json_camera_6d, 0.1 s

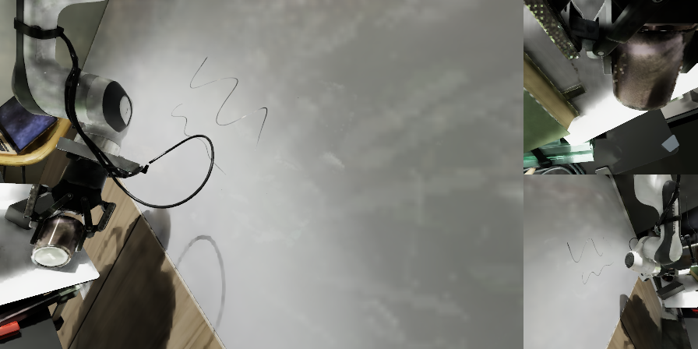R -378 129 472, -9 90 -42, 76 33 55, 66. Camera 510, 53 -81 -25
{"arm": {"position": [-0.378, 0.129, 0.472], "rotation": [-0.641, 0.272, 0.717, 0.762, 0.334, 0.555], "gripper": 0.066}}

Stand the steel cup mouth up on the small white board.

{"arm": {"position": [-0.370, 0.112, 0.466], "rotation": [-0.607, 0.084, 0.790, 0.763, 0.339, 0.551], "gripper": 0.026}}
